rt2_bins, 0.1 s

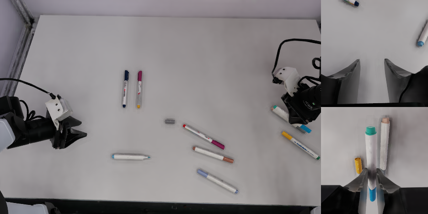R 327 -343 63, 22 25 -94, 75 -66 0, 11. L 274 283 66, 45 -77 -45, -86 -51 2, 33. Camera -21 40 780, 46 1 -89, 3 -100 0

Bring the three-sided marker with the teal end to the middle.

0 127 139 128 128 128 132 255 128 128 128 128 128 128 165
